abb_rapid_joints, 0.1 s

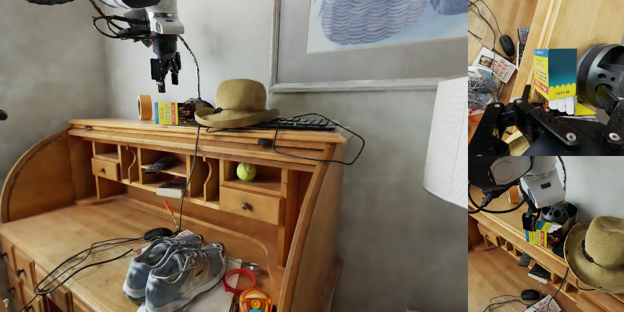R joints -8 25 2 -56 17 96 59, 733 4 539, 26 28 -92, 86 37 36, 88. Camera 233 -665 473, 77 61 -19, 62 -78 1
MoveAbsJ [-7.6,25.0,2.4,-55.8,16.8,95.9,59.4], vmax, fine, tool0;
g_MoveTo 88.4;

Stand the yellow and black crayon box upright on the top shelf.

MoveAbsJ [-6.2,29.9,2.1,-51.6,15.5,94.1,61.4], vmax, fine, tool0;
